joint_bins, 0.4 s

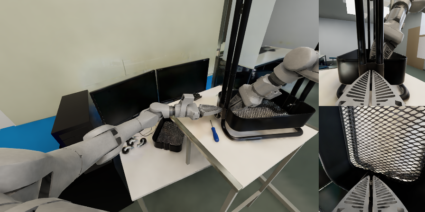R joints 21 -64 -72 -99 -170 12 -61, 645 -176 107, 34 42 -84, -87 -20 -45, 7. L joints 6 23 55 -53 -46 -13 -54, 641 -127 107, 22 -97 -7, -98 -22 0, 2. Base. Head 13 36. Camera 45 35 548, 79 22 -58, 20 -98 -9

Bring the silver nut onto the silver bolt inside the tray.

217 167 11 190 188 106 125 6 128 128 128 128 128 128 128 7 128 128 128 128 128
